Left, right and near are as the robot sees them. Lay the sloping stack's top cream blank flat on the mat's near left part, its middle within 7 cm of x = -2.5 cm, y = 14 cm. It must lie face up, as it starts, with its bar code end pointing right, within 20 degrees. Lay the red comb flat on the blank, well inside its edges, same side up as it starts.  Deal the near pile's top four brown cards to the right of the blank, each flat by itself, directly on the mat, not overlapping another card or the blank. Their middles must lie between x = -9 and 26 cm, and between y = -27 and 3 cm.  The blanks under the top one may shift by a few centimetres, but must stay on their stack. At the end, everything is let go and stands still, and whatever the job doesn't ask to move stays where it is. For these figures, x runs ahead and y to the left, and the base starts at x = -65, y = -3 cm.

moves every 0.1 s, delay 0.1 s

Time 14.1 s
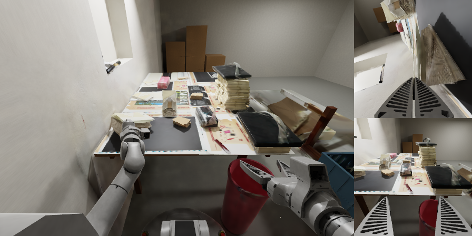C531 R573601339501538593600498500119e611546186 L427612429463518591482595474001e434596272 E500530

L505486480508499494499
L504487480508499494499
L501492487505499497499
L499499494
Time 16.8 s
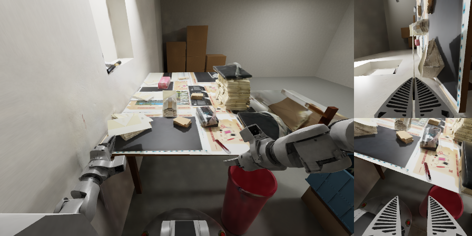C531 R561619357489578561594489531069e634548256 L423607386491502600497600498001e414587220 E500530

R476487541492488495500e471531582 L501515478500506499499
R466486545490484494500e469509594 L502522482499505500499
R465486547489483493500e465492600 L501526481501505499499
R471484545491484492500e467484590 L500528482500504499499
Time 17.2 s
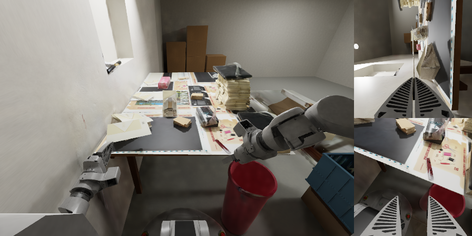C531 R559623363489586550592491537069e628556272 L423612378498500600499600500001e411583214 E500530

R476484545491485491500e462479585 L501531489499503499499
R480485545491487492500e458477578 L502535494
R484485540493491495500e463478558 L502534497
R484493530492492496500 L502532500
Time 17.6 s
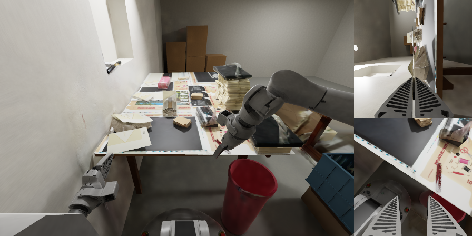C531 R552624375490593534584490553069e615552298 L422625373501500600500600500001e410583214 E500530

R485501525491492495500 L503535501
R486503520492493496500 L503530501
R487494525493494497500e468450534 L502523502
R488496525492493496500e460450532 L502518502
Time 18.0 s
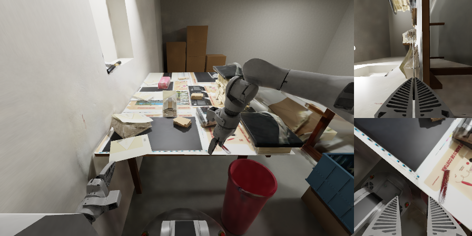C531 R547627382493598519578493562069e602542314 L422637373501500600500600500001e412586218 E500530

R486493527493494497500e454459529 L503516502
R487491521497496498500e467472518 L503509501
R488493517497497498500 L503504502
R491498514497497498500 L504503502
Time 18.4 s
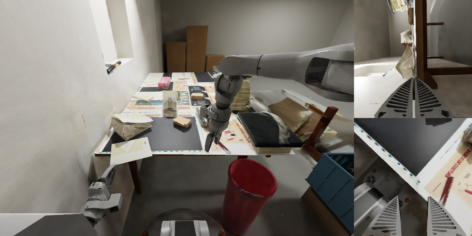C531 R545628387496599510574496568069e590530322 L422642373501500600500600500001e413588221 E500530

R491500510496497499500 L504503502
R493501508497497499500e475486506 L504502502
R492499509498497499500e478486505 L503502502
R491495511 L504502502
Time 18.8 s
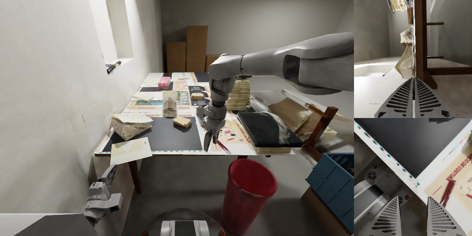C531 R543629391499600503571499571069e579526326 L421643374500500600500600500001e413588222 E500530

R493497509499498499500 L504502501
R497501507e478498502 L504502501
R494500507498498500500 L504502501
R494498506 L504501501
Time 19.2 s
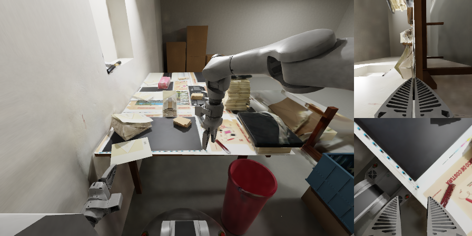C531 R542630393500600500569500572069e571524327 L421643374500500600500600500001e413589223 E500530

R495498504 L504501501
L502501501
hold
hold
